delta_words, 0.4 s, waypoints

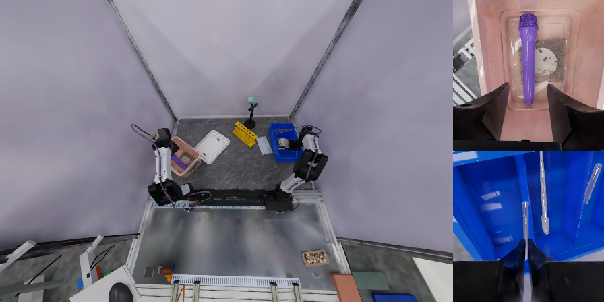R 457 853 484, -20 94 27, 11 -25 96, 5. L -405 756 417, -44 82 36, 64 1 77, 50. Camera 955, -3 87 49, 100 4 0

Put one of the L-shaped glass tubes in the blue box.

R left 2 down 43 near 3 tipnear 2 tipleft 1 close 5 L right 0 tipaway 0 close 1
